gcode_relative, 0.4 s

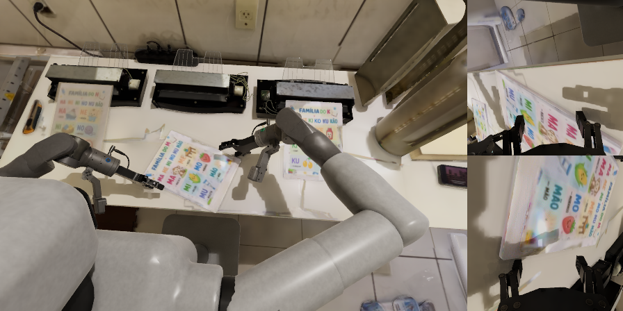R 393 -164 41, -3 70 -71, -4 71 70, 72. L 243 74 41, -16 -69 -70, 16 68 -71, 72. Camera 94 -201 762, 36 3 -93, 8 -100 0

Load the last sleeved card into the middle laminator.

T1 G91 G1 X-17.7 Y0.2 Z0.5 A0.0 B0.0 C1.4 S72.1
T2 G91 G1 X2.0 Y7.6 Z0.3 A0.0 B0.0 C0.0 S72.4
